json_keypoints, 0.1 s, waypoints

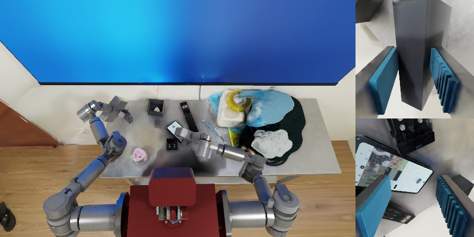R 444 -45 108, 38 37 -85, 19 86 47, 44. L 593 289 127, 36 -23 -90, -64 64 -42, 30. Camera -36 -6 1311, 44 -2 -90, -2 -100 1
{"right": {"points": [397.9, -89.4, 209.2, 437.9, -72.9, 92.7, 450.4, -17.2, 122.7]}, "left": {"points": [549.5, 316.0, 235.0, 577.2, 304.5, 116.2, 608.9, 272.6, 137.0]}}

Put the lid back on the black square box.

{"right": {"points": [399.0, -90.3, 209.3, 438.2, -73.5, 92.6, 450.3, -17.4, 122.7]}, "left": {"points": [552.8, 340.6, 234.7, 595.2, 357.7, 121.5, 611.7, 317.5, 130.3]}}
